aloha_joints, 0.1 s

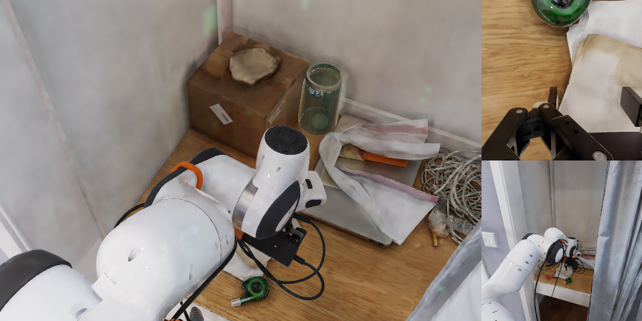R joints 1 54 10 -80 -8 131 1, 712 105 33, -3 2 -100, -20 98 3, 67. Camera 295 -210 1023, 43 41 -80, 69 -73 0
[0.010, 0.934, 0.167, -1.389, -0.142, 2.295, 0.014, 0.77]

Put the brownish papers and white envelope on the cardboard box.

[-0.002, 0.977, 0.178, -1.361, -0.128, 2.331, 0.001, 0.76]
